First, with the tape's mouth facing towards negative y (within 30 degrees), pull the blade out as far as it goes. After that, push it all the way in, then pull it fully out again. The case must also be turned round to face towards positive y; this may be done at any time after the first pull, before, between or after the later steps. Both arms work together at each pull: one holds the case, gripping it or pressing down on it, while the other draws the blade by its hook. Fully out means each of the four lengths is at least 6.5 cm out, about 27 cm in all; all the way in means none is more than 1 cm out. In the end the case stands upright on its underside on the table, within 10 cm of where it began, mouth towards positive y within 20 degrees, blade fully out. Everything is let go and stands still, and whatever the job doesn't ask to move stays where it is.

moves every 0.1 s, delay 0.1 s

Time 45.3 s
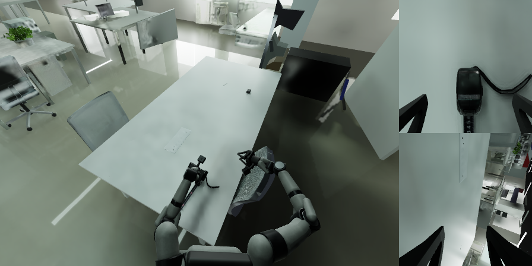C546 R567723412431543558459411518044e611684304 L505757404532579552584501446088e461739312

L500504498
L501504498
L500503498
L501503499
L500502499
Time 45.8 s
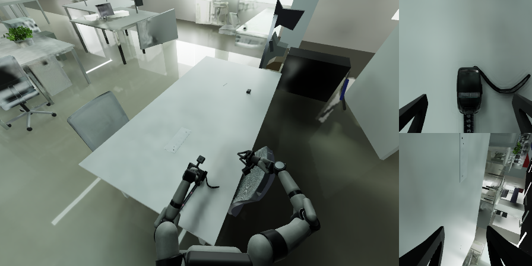C546 R567723412431543558459411518044e611684304 L505757404533579552584500446088e460740311

hold
hold
hold
hold
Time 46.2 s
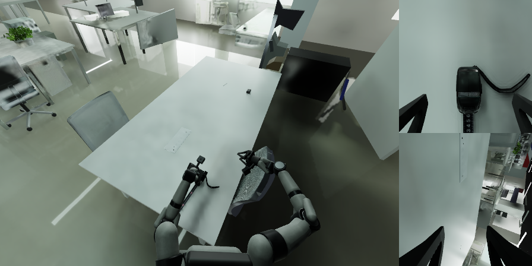C546 R567723412431543558459411518044e611684304 L505758403533579552584500446088e460740311

hold
hold
hold
hold
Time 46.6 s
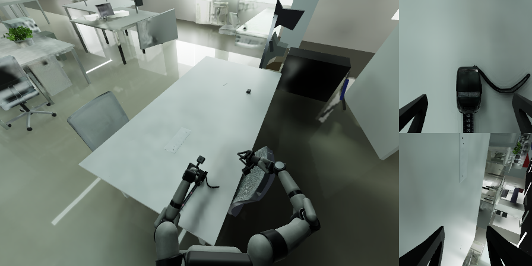C546 R567723412431543558459411518044e611684304 L505758403533579552584500446088e460740311

hold
hold
hold
hold
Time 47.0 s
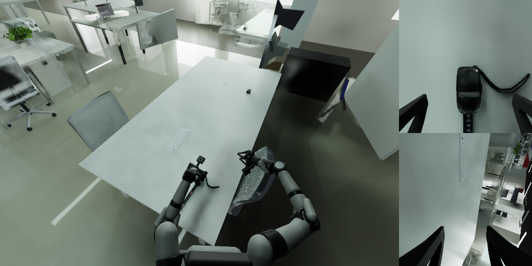C546 R567723412431543558459411518044e611684304 L505758403533579552584500446088e460740311

done
